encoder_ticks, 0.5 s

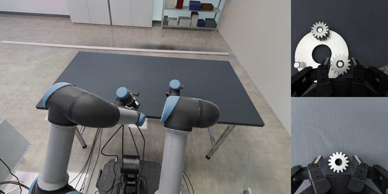R joints -185 -41 81 -156 -97 14, 824 -215 28, 42 -15 -89, -34 -94 0, 62. L joints -203 -55 106 -168 -89 -3, 689 112 47, 42 -15 -90, -34 -94 0, 40. Camera -82 -15 947, 70 3 -71, 8 -100 3
-58,1587,2967,272,947,2202,62,-261,1426,3256,141,1036,2019,40

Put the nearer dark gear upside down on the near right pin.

-58,1592,2966,269,947,2202,62,-261,1443,3257,122,1036,2019,0
